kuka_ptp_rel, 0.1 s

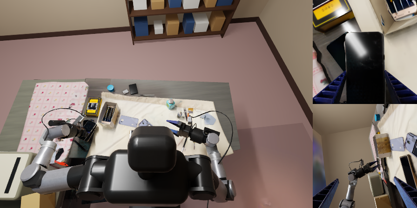R joints 11 -33 -3 -112 -116 61 -79, 301 -113 230, 46 88 -12, -17 -4 -98, 103. L joints 12 76 0 -91 91 51 129, 312 480 84, 35 -20 -91, -49 -87 0, 71. Camera -27 -39 1243, 43 0 -90, 0 -100 0

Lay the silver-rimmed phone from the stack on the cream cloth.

R: GRIP(103.3)
L: PTP_REL {A1 -0.12, A2 -0.07, A3 -0.11, A4 0.09, A5 -0.05, A6 0.02, A7 0.02}
L: GRIP(57.2)
